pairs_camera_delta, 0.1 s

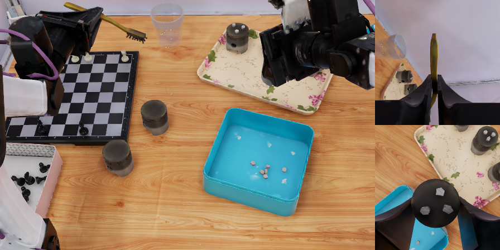R 174 -115 837, -38 -20 90, 86 -43 27, 56. L -186 -223 882, 20 -77 60, 10 -60 -80, 7. Camera 765, -5 -62 -78

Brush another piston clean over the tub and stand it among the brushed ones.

R: position x=-32 y=+51 z=-14 rotation rx=-3.1 ry=-0.6 rz=-3.3 grip=-16 | L: position x=+74 y=+14 z=-11 rotation rx=+0.9 ry=+5.9 rz=+7.4 grip=-7
